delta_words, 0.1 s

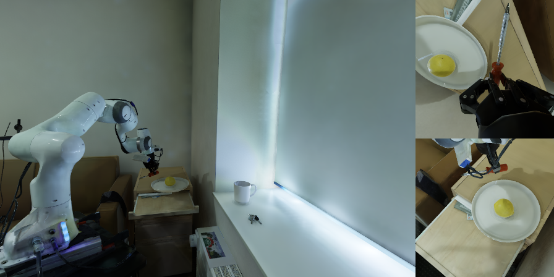R -401 449 1462, 11 96 25, -89 -2 46, 28. Camera 562, 0 13 99, 100 0 0

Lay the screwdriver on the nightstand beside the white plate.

R right 5 down 34 away 54 tipnear 1 ccw 6 tipright 1 close 28
